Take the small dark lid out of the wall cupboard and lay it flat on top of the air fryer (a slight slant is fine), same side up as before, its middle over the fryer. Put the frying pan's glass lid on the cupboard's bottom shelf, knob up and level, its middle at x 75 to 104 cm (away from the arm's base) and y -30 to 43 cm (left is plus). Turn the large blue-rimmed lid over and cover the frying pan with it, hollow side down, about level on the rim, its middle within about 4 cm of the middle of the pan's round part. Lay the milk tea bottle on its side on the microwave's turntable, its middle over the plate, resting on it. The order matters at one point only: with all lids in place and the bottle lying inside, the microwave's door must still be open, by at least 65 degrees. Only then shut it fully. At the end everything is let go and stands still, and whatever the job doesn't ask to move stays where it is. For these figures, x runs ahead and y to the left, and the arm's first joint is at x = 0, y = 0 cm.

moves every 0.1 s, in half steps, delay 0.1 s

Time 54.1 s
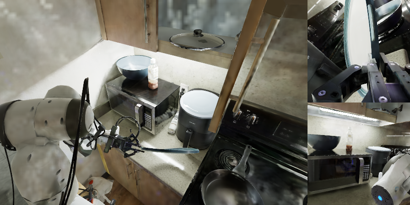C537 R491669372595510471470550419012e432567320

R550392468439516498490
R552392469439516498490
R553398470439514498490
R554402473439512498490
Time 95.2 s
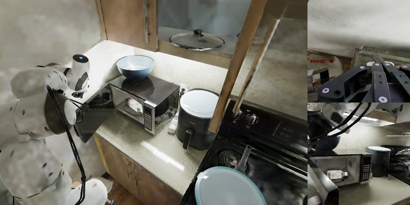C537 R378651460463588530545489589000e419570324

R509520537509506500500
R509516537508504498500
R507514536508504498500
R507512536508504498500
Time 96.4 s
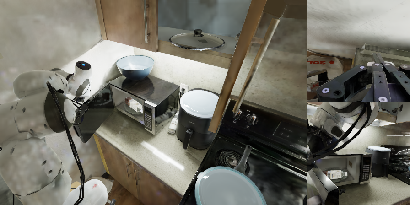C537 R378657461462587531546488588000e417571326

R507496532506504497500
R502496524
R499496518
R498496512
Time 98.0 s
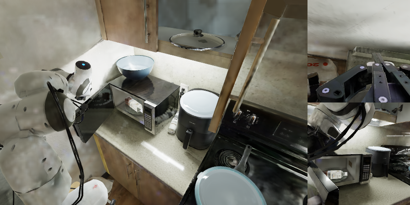C537 R379657465464587534547485587000e416572328

R500500496
R502500497
R502498497
R502498497
R518498489
R532498484499502502500
R548498476
R559500469499504502500
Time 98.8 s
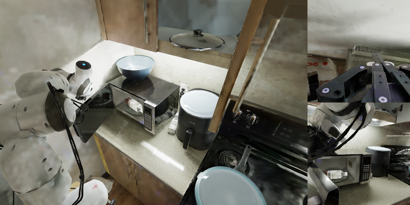C537 R381657465465587535548485586000e417571327

R572500462500506500500
R582500456500506500500
R596502460500510500500
R604502462501512498500
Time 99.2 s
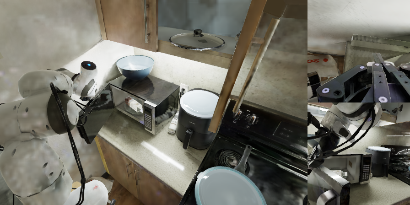C537 R393656460466587535552487584000e422569323

R606502470501512498500
R605504476503512499500
R602504486503514499500
R602504493503512499500
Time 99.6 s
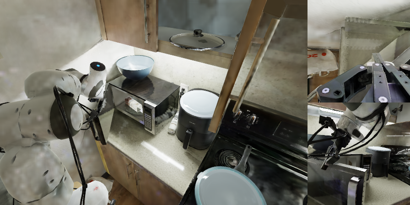C537 R409656458469588536558488581000e427567320

R602504502504512497500
R603504509502512497500
R600504517502510497500
R600504526502510497500
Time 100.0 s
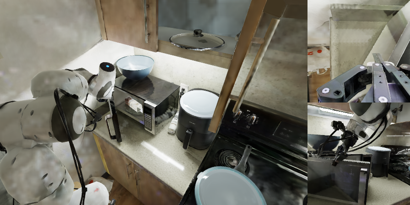C537 R421656459472588538564487576000e429567320

R596504538502508497500
R590504548501508498500
R564504545
R552506550501504498500
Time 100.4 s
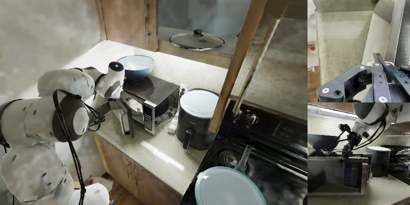C537 R436656462475588540569487571000e430568323

R542506551
R538504551500502500500
R531504543
R529502542
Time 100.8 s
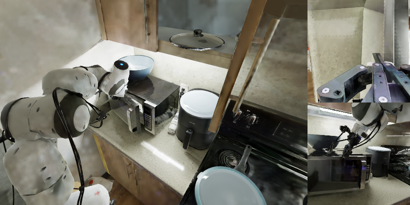C537 R440656466477589540571487570000e429570327

R524502539
R521502537
R519502536503498499500
R516502532
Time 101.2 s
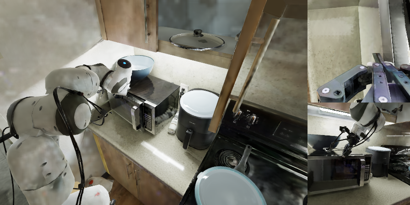C537 R444656469478589540571487569000e428571331

R515502531
R515502531
R516502529
R513502526
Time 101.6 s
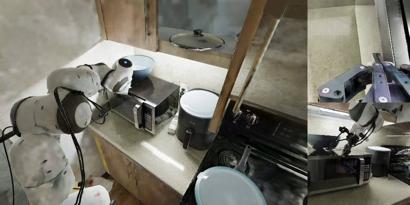C537 R446657471478589540572487568000e428572333

R508502523
R505502519
R502500517
R502500517
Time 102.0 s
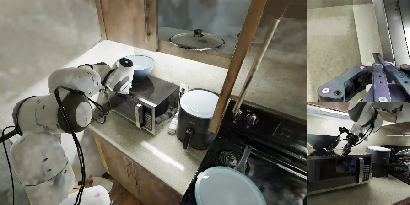C537 R446657472478589540572487568000e428573334

R503500515
R504502514
R507502513
R508500511
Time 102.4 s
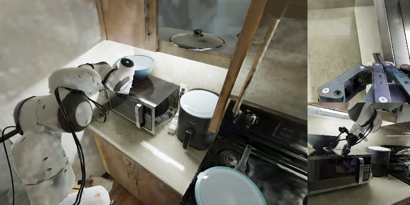C537 R445657473476589539570488570000e428573334

R510498510
R510498510
R510498510
R487470479
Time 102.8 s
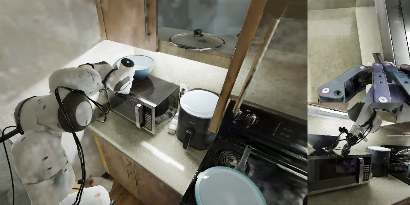C537 R445657473476589539570488571000e428573333

R465442448
R442410419504504497540
R421388391502504501540
R432416397500504504540
R440436402501502507540
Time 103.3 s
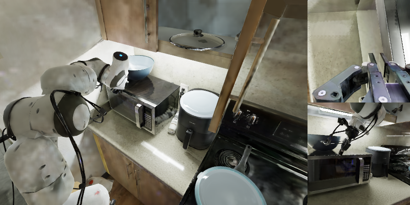C537 R438641466479589541570484570026e430568324

R452456409499502506540
R463480427495502504540
R464492441496502503540
R469504453496502503539
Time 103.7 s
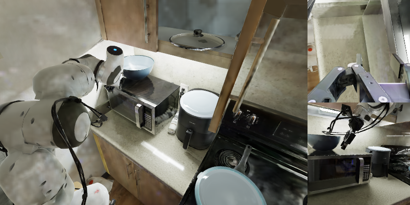C537 R436635461478588542570485569063e433566316

R472510459496502503529
R475510463496500503520
R477508464496500503511
R479504468
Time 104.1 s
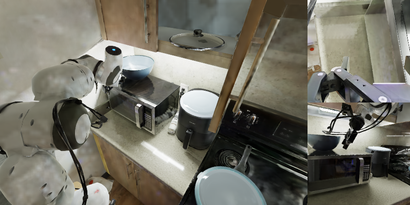C537 R435636459478589541570485569088e434565314

R487502474
R494502483
R499502493
R502504501
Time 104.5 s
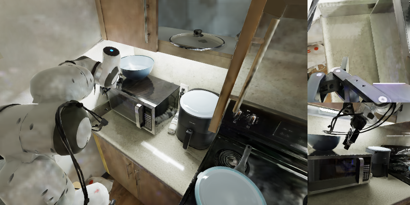C537 R433636455476589540571487570088e436564311

R502504505
R502502508
R502502508
R502500508
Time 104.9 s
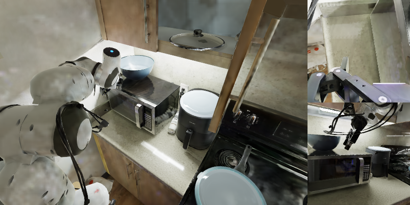C537 R433637455477588540571487569088e436564310

R501500507
R501502507
R501502507
R502500505
R502500505
R502498505
R502496505
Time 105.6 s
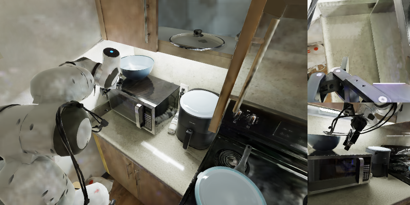C537 R433637455477589540571487569088e436564311

R503496504
hold
hold
hold
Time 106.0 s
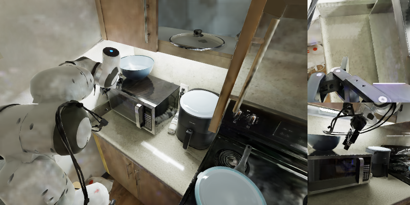C537 R433636456477588541571486569088e435564311

hold
hold
hold
hold
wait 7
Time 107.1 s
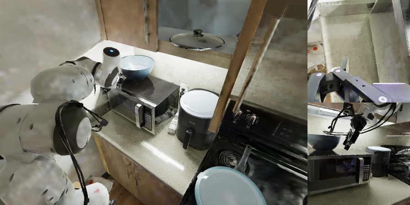C537 R433637456477589540571487569088e435564311

done
